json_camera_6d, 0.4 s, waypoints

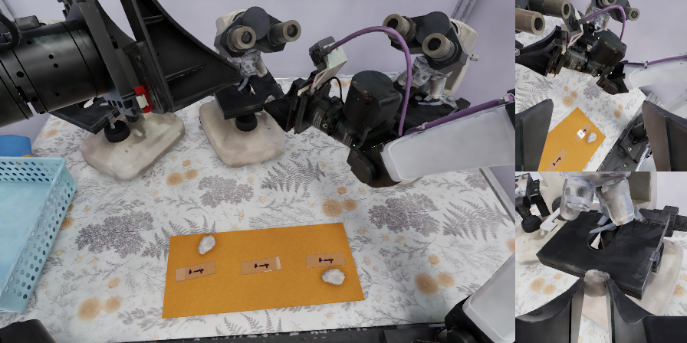R 31 -134 587, -73 -54 42, 68 -47 57, 23. L -55 -100 298, 77 -44 46, 59 20 -78, 87. Camera 571, -1 -61 -79
{"right": {"position": [0.031, -0.134, 0.587], "rotation": [0.109, -0.695, -0.711, 0.676, -0.473, 0.565], "gripper": 0.023}, "left": {"position": [-0.055, -0.100, 0.298], "rotation": [-0.256, -0.872, -0.417, 0.586, 0.203, -0.784], "gripper": 0.087}}

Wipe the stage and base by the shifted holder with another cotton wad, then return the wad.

{"right": {"position": [0.024, -0.160, 0.571], "rotation": [0.125, -0.564, -0.816, 0.640, -0.583, 0.501], "gripper": 0.000}, "left": {"position": [-0.055, -0.100, 0.297], "rotation": [-0.256, -0.872, -0.418, 0.586, 0.204, -0.784], "gripper": 0.087}}
